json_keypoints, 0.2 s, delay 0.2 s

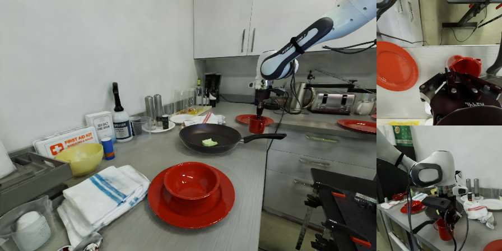R 467 -319 103, 0 0 -100, 1 100 0, 5. Camera 419 585 356, 46 -82 -34, -87 -48 -1
{"arm": {"points": [466.9, -319.6, 223.3, 466.7, -331.9, 103.3, 466.8, -306.7, 103.4]}}

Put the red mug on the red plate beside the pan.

{"arm": {"points": [466.0, -319.3, 231.2, 466.1, -326.6, 111.0, 466.2, -306.5, 111.4]}}
